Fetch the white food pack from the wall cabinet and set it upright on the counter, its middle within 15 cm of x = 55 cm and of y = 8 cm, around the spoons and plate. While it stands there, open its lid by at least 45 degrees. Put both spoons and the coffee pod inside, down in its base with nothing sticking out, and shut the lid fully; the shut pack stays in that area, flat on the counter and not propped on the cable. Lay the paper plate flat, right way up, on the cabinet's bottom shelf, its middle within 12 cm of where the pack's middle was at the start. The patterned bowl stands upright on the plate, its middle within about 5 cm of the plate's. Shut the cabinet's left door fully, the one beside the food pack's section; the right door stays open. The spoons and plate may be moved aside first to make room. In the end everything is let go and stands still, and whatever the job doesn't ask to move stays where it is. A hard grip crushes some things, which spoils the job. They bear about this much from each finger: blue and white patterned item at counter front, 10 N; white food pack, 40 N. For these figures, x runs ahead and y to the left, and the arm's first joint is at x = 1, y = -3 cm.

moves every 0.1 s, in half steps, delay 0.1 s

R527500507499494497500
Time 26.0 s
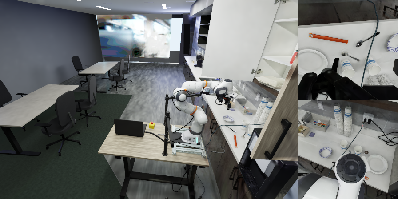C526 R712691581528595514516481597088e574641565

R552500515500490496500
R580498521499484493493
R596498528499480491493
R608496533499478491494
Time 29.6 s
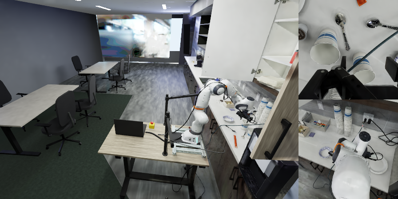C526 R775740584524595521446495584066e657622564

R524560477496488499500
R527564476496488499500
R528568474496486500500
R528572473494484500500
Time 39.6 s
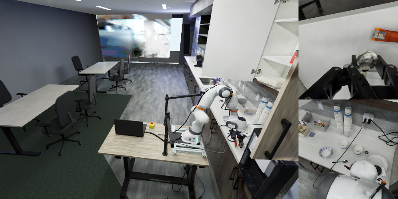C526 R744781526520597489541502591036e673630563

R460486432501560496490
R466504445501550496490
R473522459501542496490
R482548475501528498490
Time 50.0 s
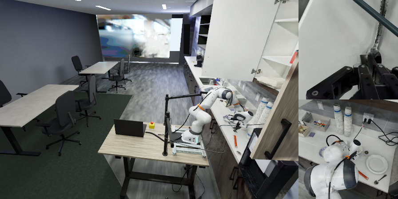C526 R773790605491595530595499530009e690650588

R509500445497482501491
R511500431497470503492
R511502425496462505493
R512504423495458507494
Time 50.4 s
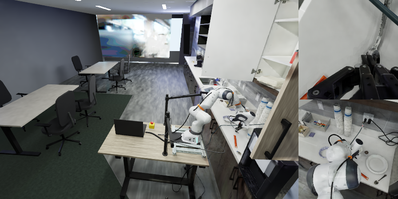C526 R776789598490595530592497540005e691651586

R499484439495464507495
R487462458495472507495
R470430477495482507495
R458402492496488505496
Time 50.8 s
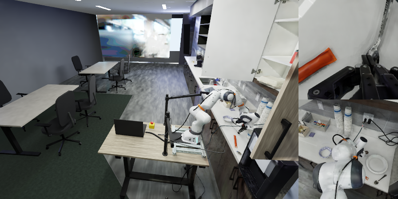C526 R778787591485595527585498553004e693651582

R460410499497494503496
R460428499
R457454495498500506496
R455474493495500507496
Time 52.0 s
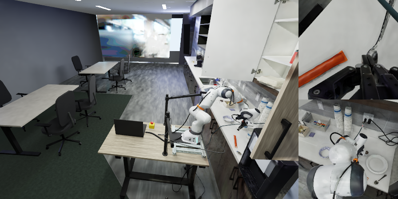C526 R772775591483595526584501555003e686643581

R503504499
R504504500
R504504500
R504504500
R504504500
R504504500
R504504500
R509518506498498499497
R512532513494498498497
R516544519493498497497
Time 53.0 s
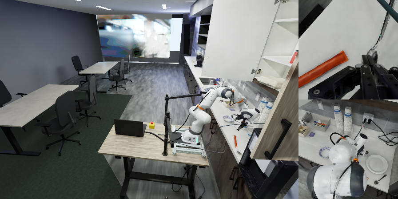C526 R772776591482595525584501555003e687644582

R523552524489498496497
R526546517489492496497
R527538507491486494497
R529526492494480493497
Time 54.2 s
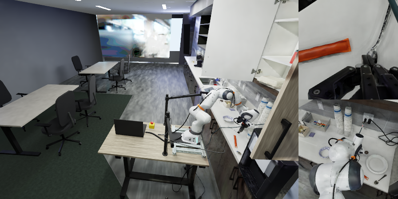C526 R774784587478597512562504578003e691649584

R506504491504460500497
R492490499504470500497
R477476508504480500497
R467450523504488500497
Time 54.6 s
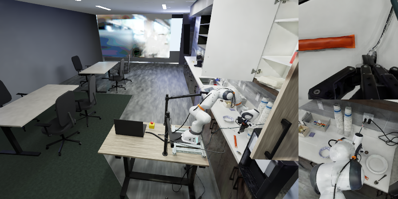C526 R773783586476597509550504587002e690649583

R458424535504492500497
R448404544504494500497
R442394548
R450418534
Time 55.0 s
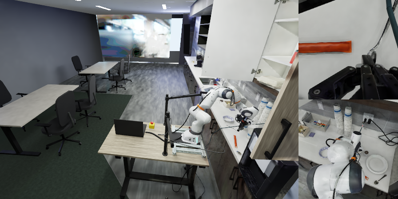C526 R770774591476597509547503588002e686644583

R460448518
R470474505
R475490497
R480494496
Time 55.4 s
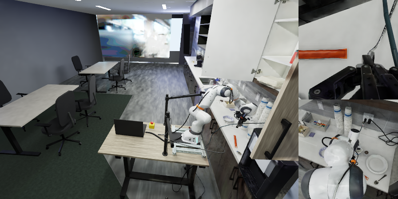C526 R768768594477597510547502588002e682639582

R483494500
R487492501
R490490503
R493492501
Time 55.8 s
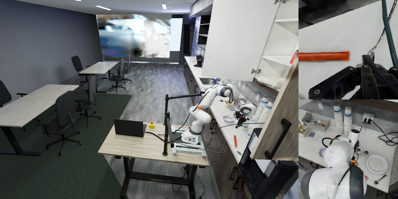C526 R766768593476597510547503588002e681638581

R497496501
hold
hold
R503504499
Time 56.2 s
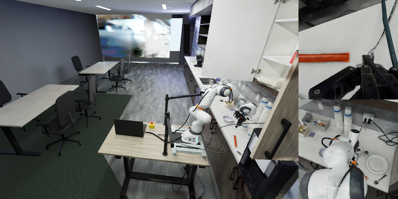C526 R765767593476597510547502588001e680637581

R503504499
R506502500
R508502501
R508500501
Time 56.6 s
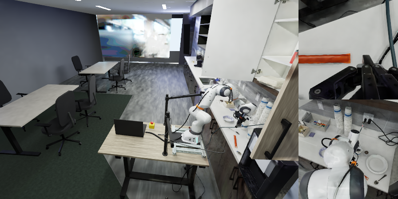C526 R764767593475596510546503589000e680637581

R500500500
hold
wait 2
R488510508
R477520519499502497500
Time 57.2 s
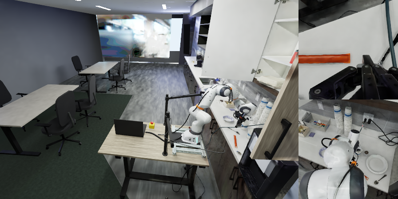C526 R764767593475596510546503589000e679637581

R461534534498504495500
R447546546499508491500
R452540543499508491500
R446542547501510492500
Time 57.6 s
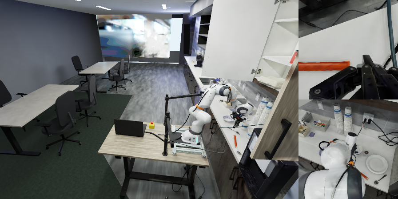C526 R759772597478597508547504588000e678636583

R445540551501510492500
R456532545503510493500
R453538546503510493500
R452542550504510491500
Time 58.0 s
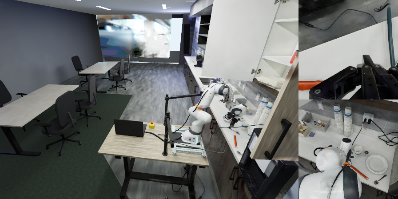C526 R751779604481598507548503587000e675635586

R458550546503510493500
R464554541504508495500
R475558535503508497500
R485562531503508499500
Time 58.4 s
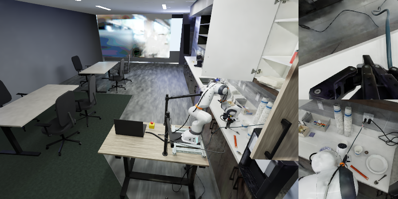C526 R744785610484598508550501587000e674636588

R498554527503506499500
R504542527
R510530528
R516522530
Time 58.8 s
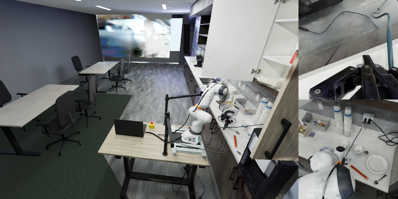C526 R741790612484598508550501586000e675638590

R521516543
R525516555503506499500
R525516566
R524518570
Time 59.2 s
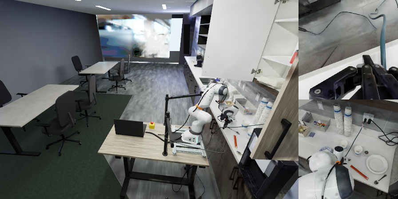C526 R742790617485599508550500586000e676638591

R524520570
R522520569
R522520567
R522520567
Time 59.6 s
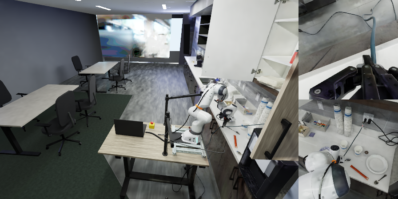C526 R744790625487599509551499586000e676640594

R518518552500504504500
R515518536500504504500
R514504514500504504500
R513490501500504504500
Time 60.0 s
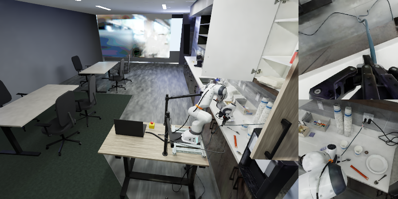C526 R745790631487599509551499586000e676641596

R513468488500504504500
R515444478
R524432462504508506514
R530426452508514507507
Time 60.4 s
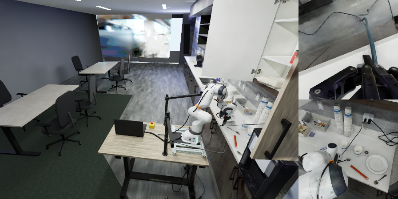C526 R747785628487599509552499586002e675639594

R544440440511522511521
R553454433514528512512
R555468438516528513514
R561476445519530512521
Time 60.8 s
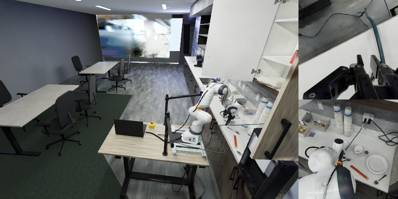C526 R752777619485598514560498580021e674636588

R568478450522530511516
R567482458522528511514
R572486456522528511505
R572492456522526511500
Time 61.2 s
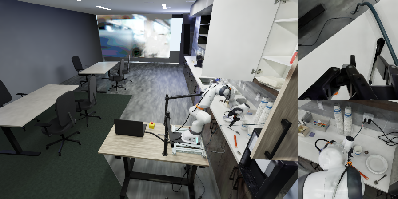C526 R761772608484596525574495567040e678636582

R570498459522524511500
R557506476519516507500
R552510482517514507500
R546510488515512506500
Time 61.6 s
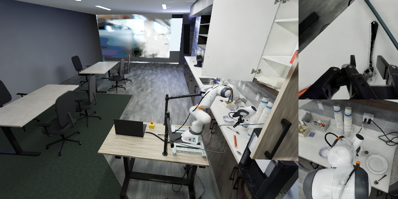C526 R767770601484593533581493558040e681638578

R545510490515510506500
R543508489513510505500
R541508490513508505500
R537508493511508504500
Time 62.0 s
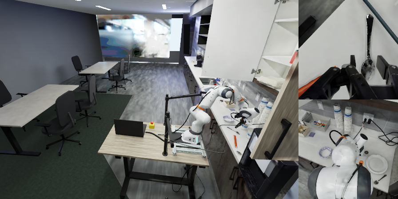C526 R771770598484592537584493553040e684639576

R534508496511508504500
R534510496512506503500
R532508496511508504500
R529510499509506504500
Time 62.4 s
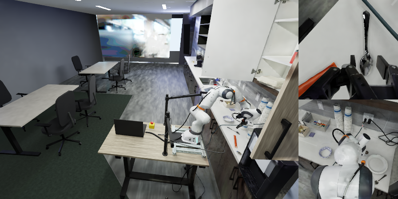C526 R773770596485591540586493550040e685640575

R525510502509504504500
R521510506508502501500
R520510508508502501500
R520510510508502501500
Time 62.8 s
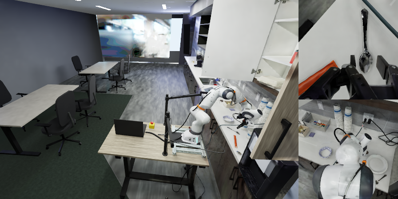C526 R774770595485590540587493549040e686641575

R518510509508502501500
R517510507506500502500
R512508503
R507504503
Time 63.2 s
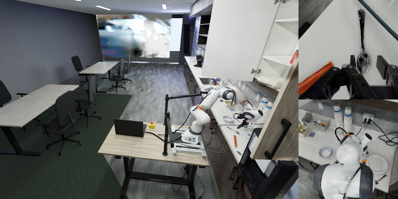C526 R776771596484589543587492548040e688643575

R503500503
R500498504
R497496503
R497496501
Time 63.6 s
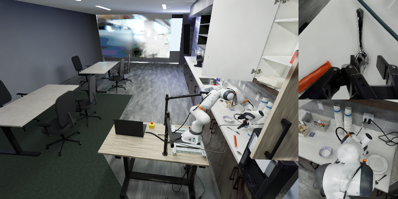C526 R777771597484589543587492549040e689644575

R496498499
R496498499
R496498499
R496498499
R496498499
R496498499
R494510504494500498500
R492524510488500497500
R490550520478502495508
R487576527465504495508
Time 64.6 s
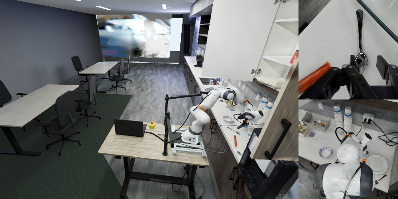C526 R777773598485589542587492549042e689645577

R485592531459504494511
R487598533457504494505
R490586524467504495500
R494572510475504497500
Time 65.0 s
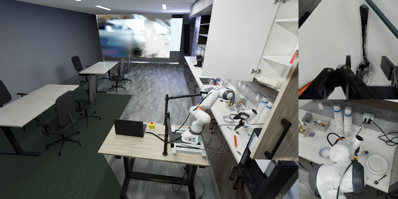C526 R774785605487595528587498549053e690647583

R500552494484504496500
R507536483488504497500
R509526484491504496500
R509522489493502497500
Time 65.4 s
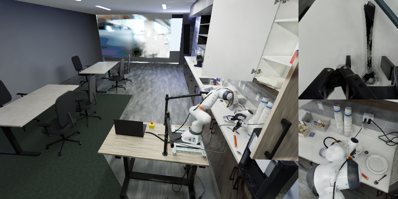C526 R772791605487596524587500549053e691650586

R510516491493502497500
R510514491493502497500
R512510492493502497500
R511510494493502495500
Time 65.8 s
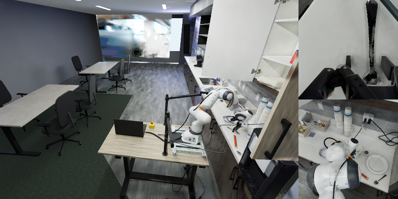C526 R772792605487596524587500549053e691651586

R511510494493502495460
R511510494494502498460
R506510496494502498460
R505506498496502499460
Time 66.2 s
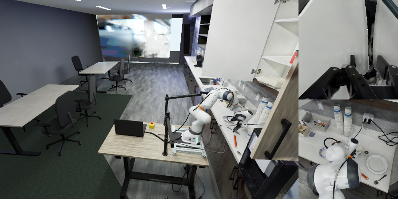C526 R773792604488597523588500548030e691651587

R504506500496500499469
R500504500498500499479
R500502500497500501482
R500502500497500501482
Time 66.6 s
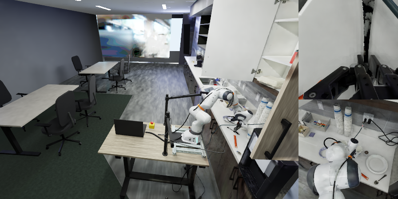C526 R774792604488597522588499548018e691651587

R498502499497500501482
hold
hold
hold
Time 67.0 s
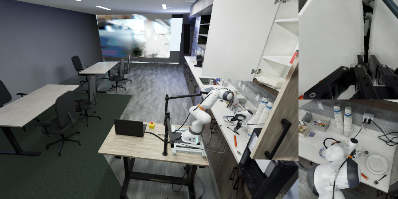C526 R774792604488597522588500548018e691651587

hold
R500494496
R500486494
R499482480
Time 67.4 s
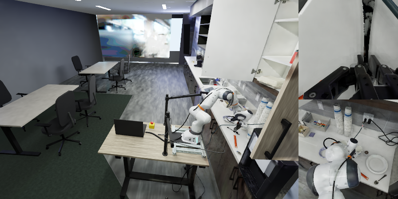C526 R774792604488597521588500548018e691651587

R497478469
R495476464
R491474464
R487474469
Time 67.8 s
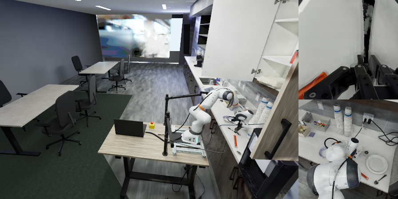C526 R775792599489598519588501547018e691651587

R481474477506498502490
R474464479506496502490
R470454479507496503490
R469456485508496501490
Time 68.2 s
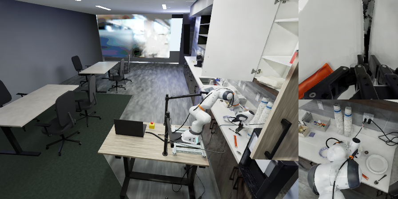C526 R775791596489598518589501546018e691650586

R471460491508496501490
R472466495508494501490
R475472497507494503490
R477476497507494503490
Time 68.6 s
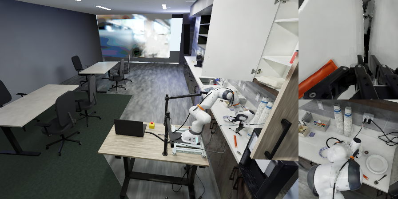C526 R774789595490598519589501546018e690648585

R477476497507494503490
R482478497506496500490
R487482499
R492488503
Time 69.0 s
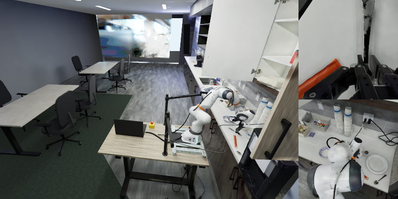C526 R772786594489597520588500548018e689646583

R495496507
R500504506
R502506505
R504508501
